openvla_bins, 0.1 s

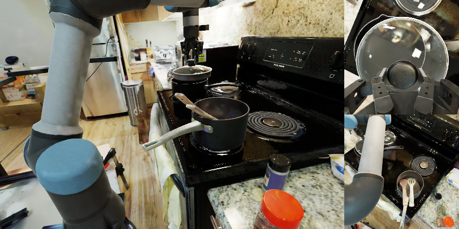R 101 -281 859, 8 89 45, 65 30 -70, 51. Camera 404, -8 -89 -44

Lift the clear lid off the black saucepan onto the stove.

128 128 128 128 128 128 33
